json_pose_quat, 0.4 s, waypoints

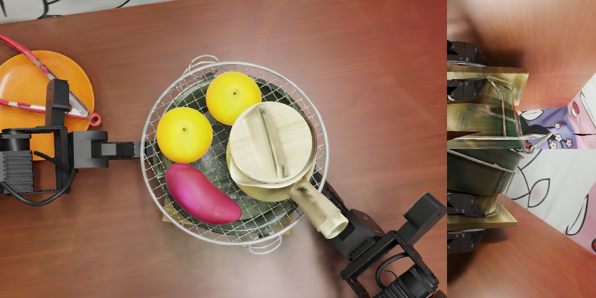R 308 -143 62, 82 38 -43, -17 -56 -81, 22. L 373 65 57, -3 -86 -52, -15 -51 85, 22. Camera 206 3 920, 18 -3 -98, -15 -99 0
{"right": {"position": [0.308, -0.143, 0.062], "rotation": [0.375, -0.797, 0.286, -0.377], "gripper": 0.022}, "left": {"position": [0.373, 0.065, 0.057], "rotation": [0.491, 0.868, -0.074, 0.023], "gripper": 0.022}}

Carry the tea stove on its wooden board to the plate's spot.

{"right": {"position": [0.274, -0.113, 0.055], "rotation": [0.371, -0.794, 0.299, -0.376], "gripper": 0.000}, "left": {"position": [0.350, 0.087, 0.050], "rotation": [0.491, 0.867, -0.089, 0.019], "gripper": 0.000}}
